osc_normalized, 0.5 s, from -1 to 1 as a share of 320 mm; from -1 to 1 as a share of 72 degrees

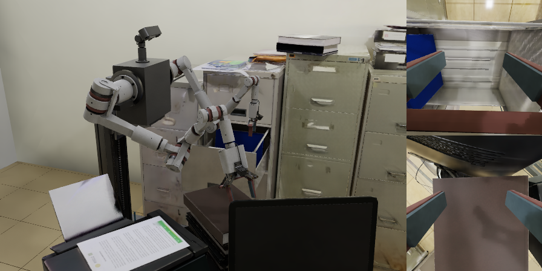R 644 -505 354, 33 -23 -92, -67 -74 -6, 78. L 467 395 273, -2 0 -100, -1 -100 0, 78. Camera 902 -1615 1007, -32 88 -34, 94 34 0

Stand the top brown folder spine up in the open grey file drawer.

[0.031, -0.024, -0.029, -0.052, 0.020, -0.023, -1.00, 0.000, 0.000, 0.000, 0.000, 0.000, 0.000, -1.00]
